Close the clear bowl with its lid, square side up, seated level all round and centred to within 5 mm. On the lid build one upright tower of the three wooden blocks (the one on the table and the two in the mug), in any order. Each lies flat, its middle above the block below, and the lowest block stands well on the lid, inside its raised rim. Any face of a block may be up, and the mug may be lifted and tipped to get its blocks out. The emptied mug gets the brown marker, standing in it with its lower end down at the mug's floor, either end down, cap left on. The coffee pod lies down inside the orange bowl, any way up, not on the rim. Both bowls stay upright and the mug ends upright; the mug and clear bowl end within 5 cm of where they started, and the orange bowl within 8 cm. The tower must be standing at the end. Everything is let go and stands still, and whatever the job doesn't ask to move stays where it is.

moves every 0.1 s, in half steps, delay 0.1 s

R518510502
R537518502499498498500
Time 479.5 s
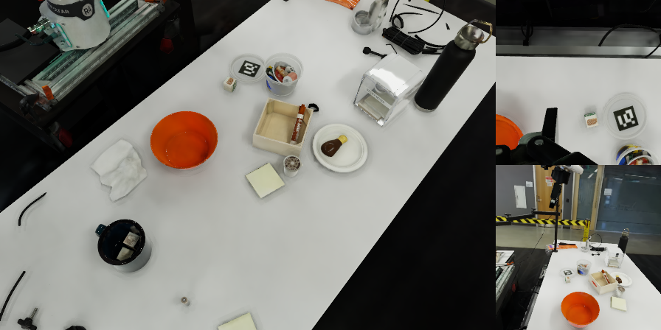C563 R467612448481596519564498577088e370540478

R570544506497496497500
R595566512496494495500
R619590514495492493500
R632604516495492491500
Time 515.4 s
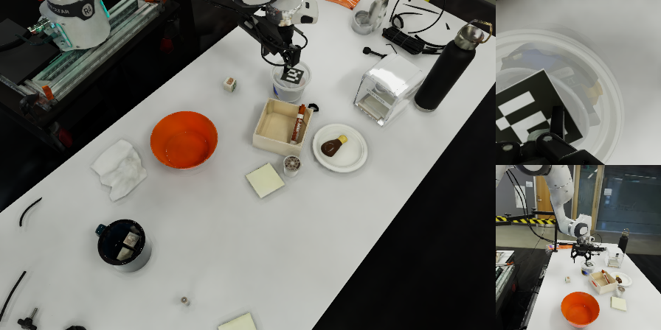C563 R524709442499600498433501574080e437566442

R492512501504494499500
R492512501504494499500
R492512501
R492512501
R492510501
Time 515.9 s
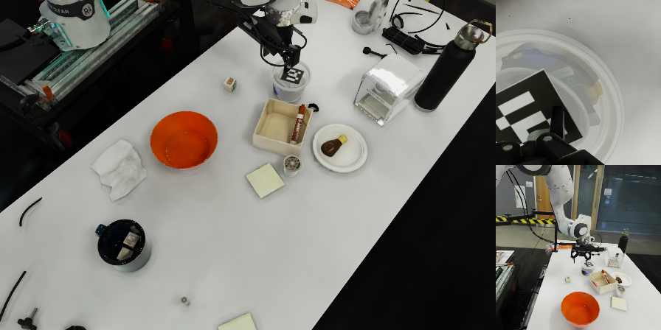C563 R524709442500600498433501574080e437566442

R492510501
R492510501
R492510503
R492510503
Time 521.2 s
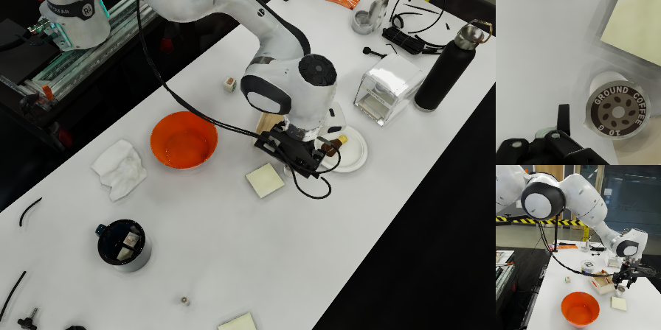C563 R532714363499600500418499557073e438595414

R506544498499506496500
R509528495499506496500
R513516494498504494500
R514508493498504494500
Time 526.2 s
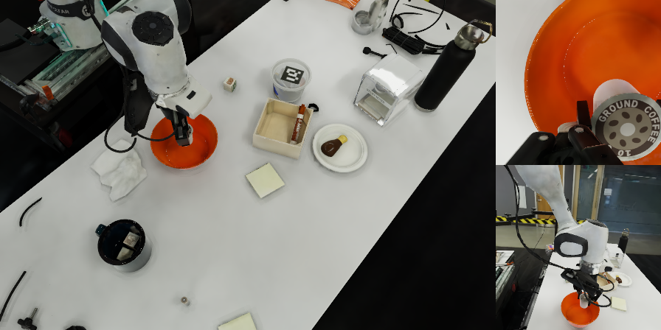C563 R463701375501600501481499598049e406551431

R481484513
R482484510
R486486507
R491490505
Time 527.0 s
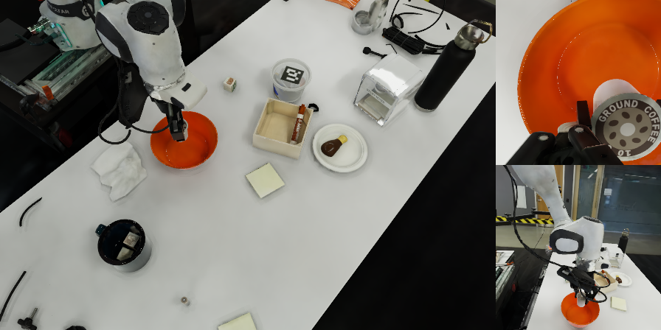C563 R460698377500600499481501598049e404549435

R504504501
R504504501
R504504501
R502504499
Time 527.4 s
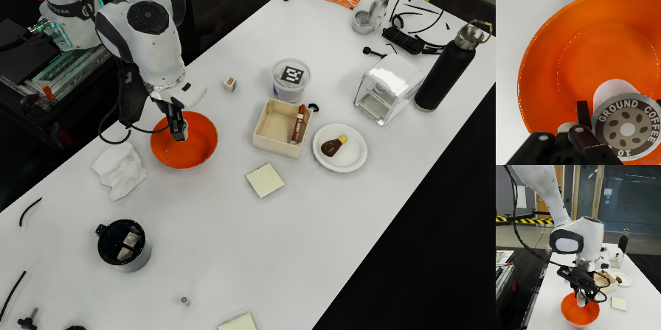C563 R460698377500600499481501598049e404549435

R502504499
R501504497
R501504497
R501504497
R503502497
R503518497
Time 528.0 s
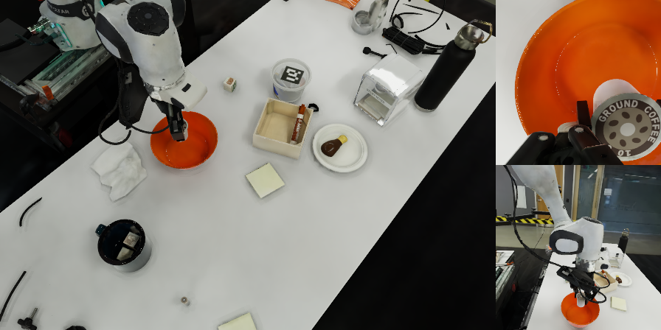C563 R460699377500600500481500598049e404549434

R502536499
R502560499
R501578497
R502584493
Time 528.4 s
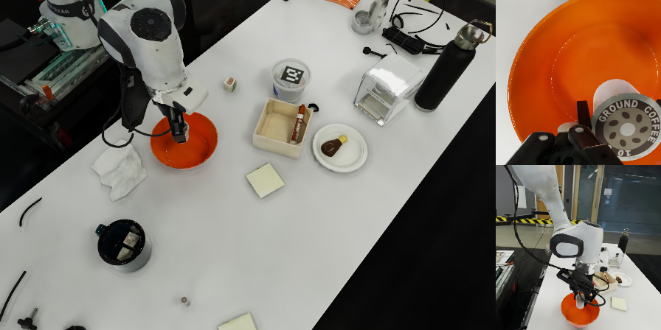C563 R460703378499600500480500598049e406551431

R504582492
R506566492
R507548491
R507532489
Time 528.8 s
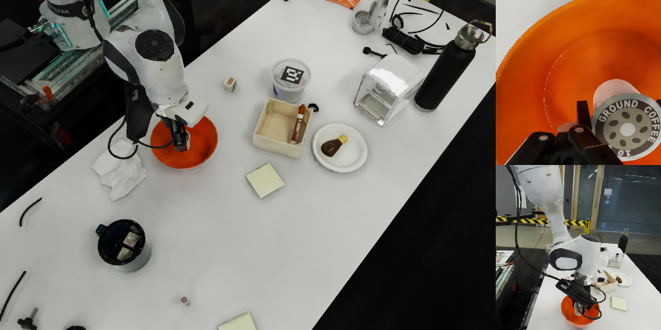C563 R460714379499600501481499598049e409557424

R505524490
R503514490
R501508491
R501502491
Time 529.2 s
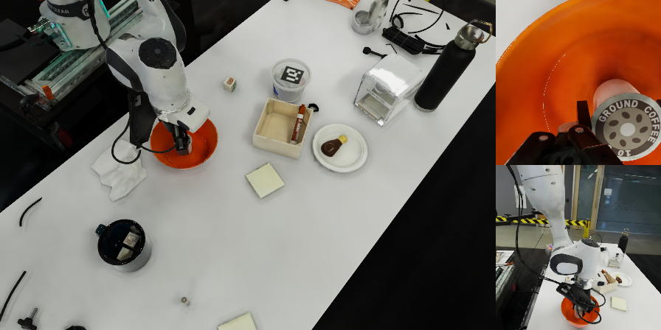C563 R460718378499600502481498598049e411560421

R501500491
R502500495
hold
hold
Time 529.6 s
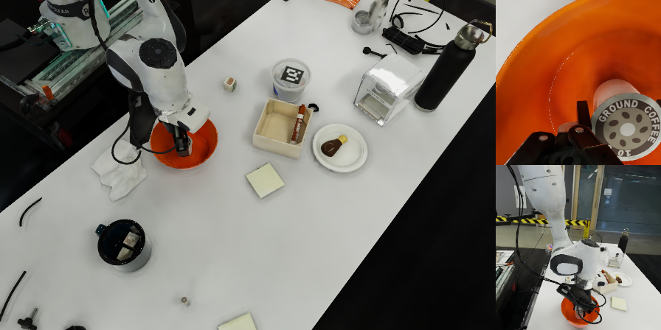C563 R460718377500600500481500598049e412560422

hold
hold
hold
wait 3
R498500501501500497518
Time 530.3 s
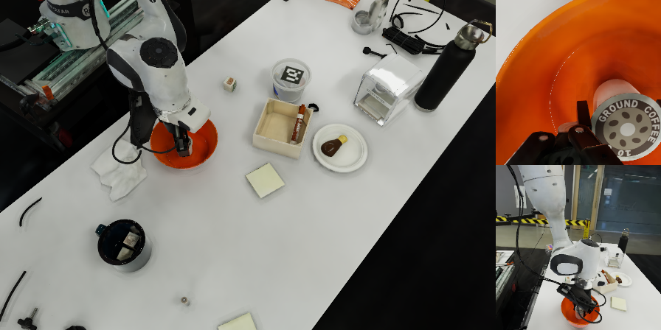C563 R460718377499600499481500598049e412560422

R498500501501500497518
R498500501502500499518
R499500503502500499512
hold
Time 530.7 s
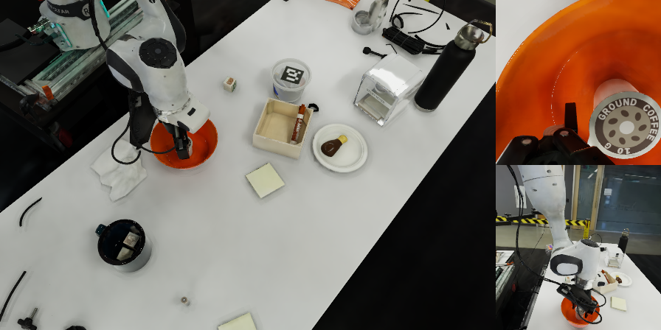C563 R460718377500600499481501598066e412560422

R501500504
R501500504
hold
hold
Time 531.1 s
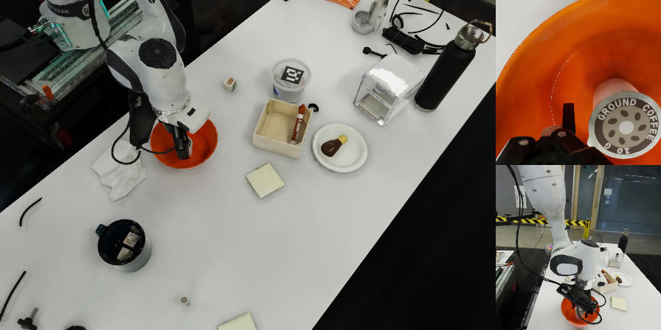C563 R460718377500600500481500598067e412560421

hold
hold
hold
R498476501
R500454500
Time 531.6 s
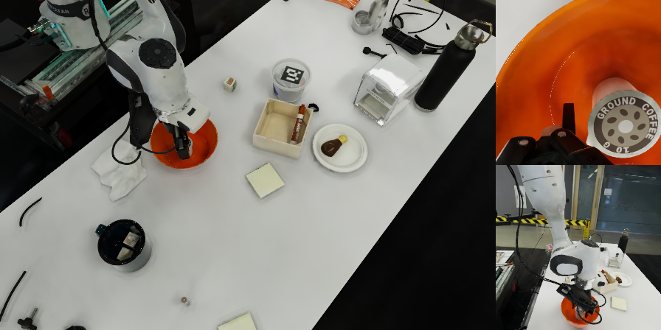C563 R461718377500600500481500598067e412560422

R494422494500512500500
R485394486501524502500
R461394467503558501500
R439406451507588502500
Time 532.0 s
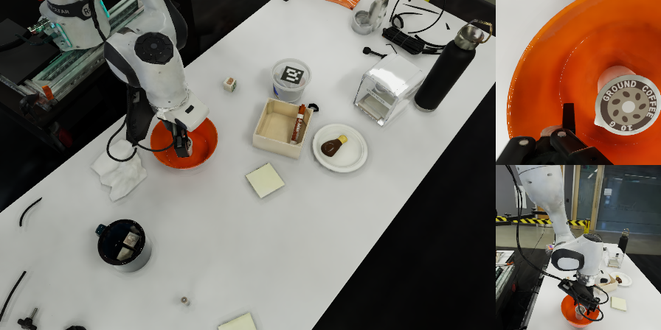C563 R461711375501600501488499599067e409557424

R423432444509616501500
R420454441511630501500
R427470441513636500495
R435478440515638499495
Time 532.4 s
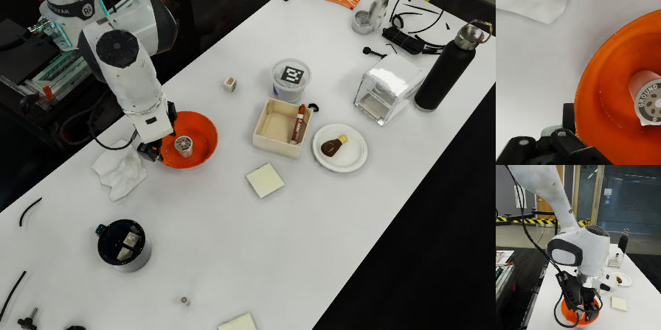C563 R451701366504600504542495591067e403552429

R444480441516640497494
R447482440516640497500
R452484440517640494500
R453488442518640492500
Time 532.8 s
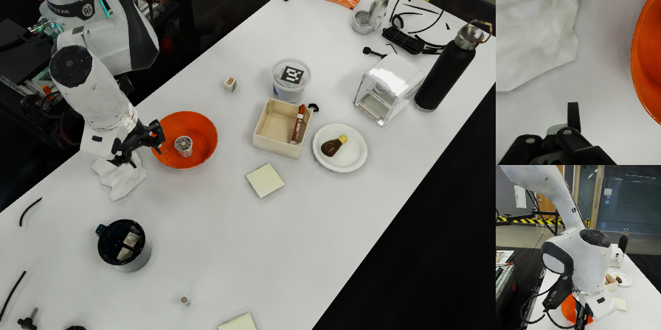C563 R441699357511599506590488542061e400551428

R454492442519640489500
R454496440521640486500
R455500437521638482495
R454502433520638478495
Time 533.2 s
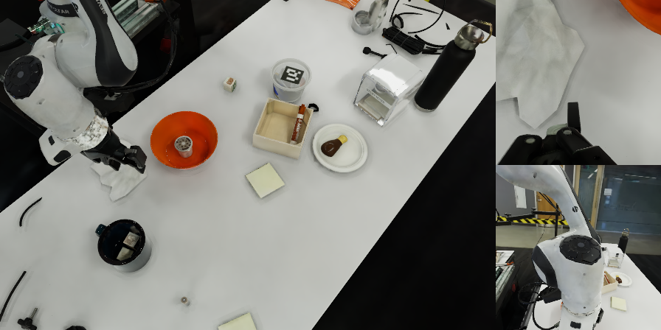C563 R433698349522598503594480472060e398552427

R452504430521636474495
R449506427522636471500
R448508423524634466500
R447510419525632462500
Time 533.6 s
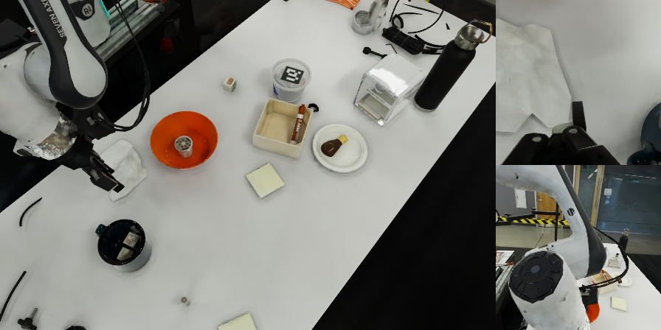C563 R426698341536593494551475418055e395553424

R445516415527628457500
R444520411528624452500
R451526413529606454500
R460532416527590455500
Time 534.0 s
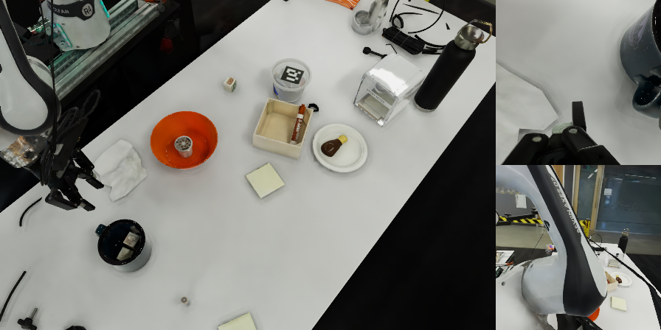C563 R416700330546586478486482403055e391556418

R478534429521566463500
R493536443515550471500
R506526462511530482500
R512516475509518489500
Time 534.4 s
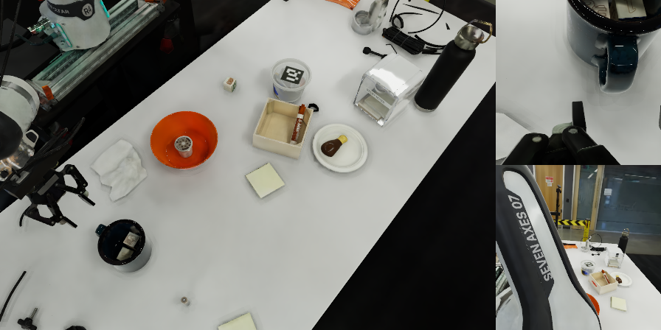C563 R410704322551580469453495412055e387561412

R512504481506510492500
R511498483504508494500
R508496487502506495500
R507496489502506495500
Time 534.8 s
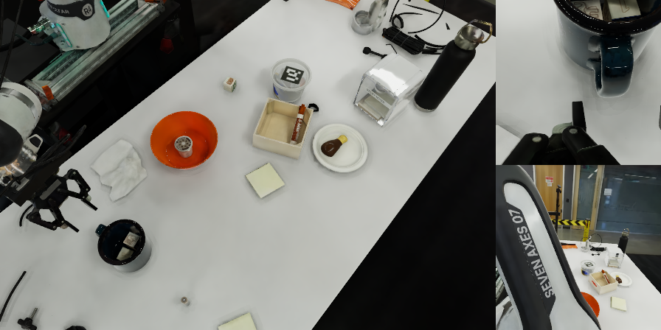C563 R411706321552579468450498414055e387563410

R506498492502504495500
R502500495
hold
hold
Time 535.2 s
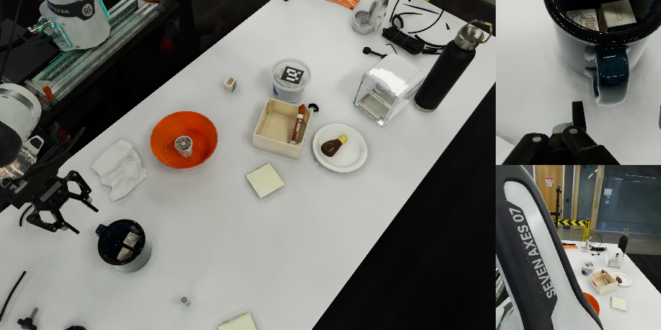C563 R412705320553578468448500415055e387563410

hold
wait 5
R508512497
R514524493501498502500
R524534490501496502500
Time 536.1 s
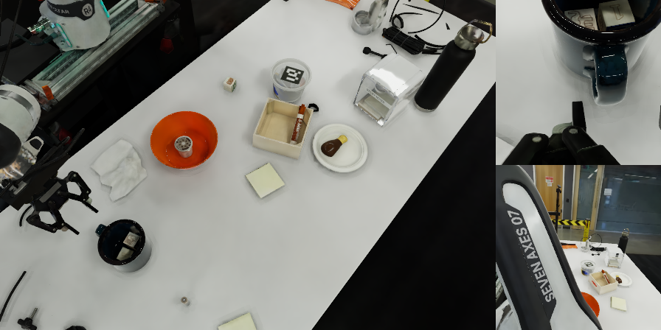C563 R412706319553578468448500415055e387564409

R531544485
R535548484499494503500
R535550484499494503500
R534548482499494503500
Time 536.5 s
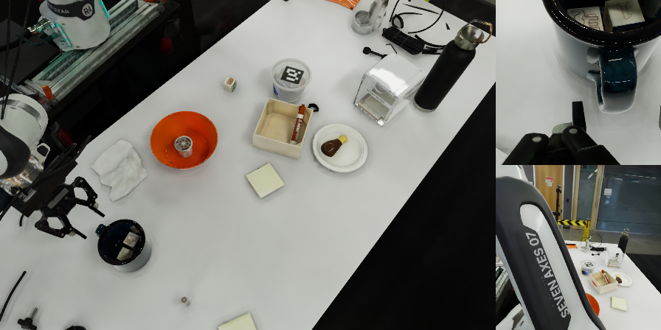C563 R415711318554579470449502414055e388568406

R533548480497494503500
R530542481497496503500
R526536483495496504500
R516524486495498504500
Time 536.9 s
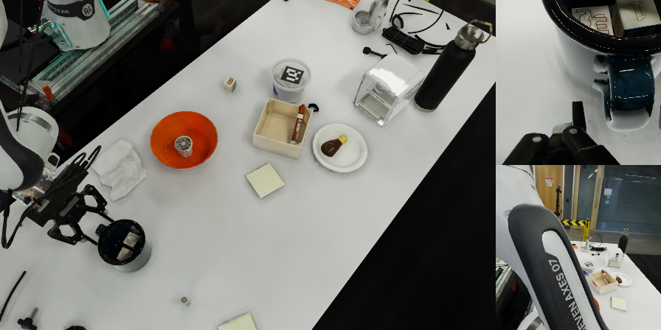C563 R419717316555579472451503413055e390573402

R511516490495498504500
R506508492495500504500
R504504494495500504500
R505504496495498504500
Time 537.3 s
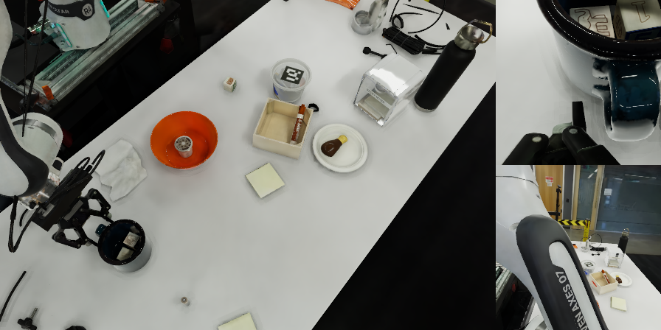C563 R420719315555578471451502413055e391575401

R504504499495498504500
R504504499498500505460
R502504499499500503460
R502502499499500503460
